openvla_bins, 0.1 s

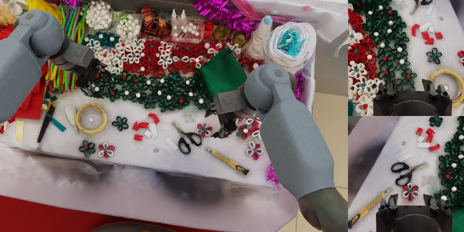R 105 30 999, -33 32 89, -26 -94 24, 59. L -203 -82 1025, 32 35 88, -39 89 -21, 59. Camera 1029, 0 -24 -97

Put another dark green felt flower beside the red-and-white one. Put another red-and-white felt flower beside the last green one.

126 130 132 128 128 128 147 131 130 131 128 129 133 121
